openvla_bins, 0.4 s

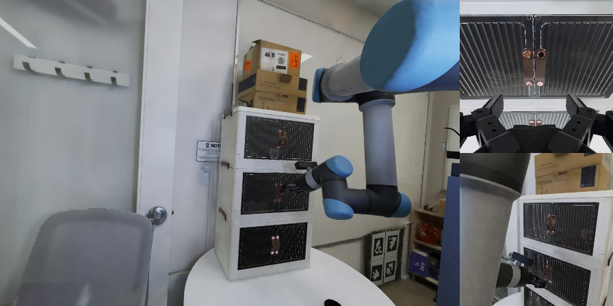R 274 175 834, -29 47 84, 95 5 31, 80. Camera 628, 6 -100 -3

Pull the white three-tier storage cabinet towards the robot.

124 133 138 128 128 128 180
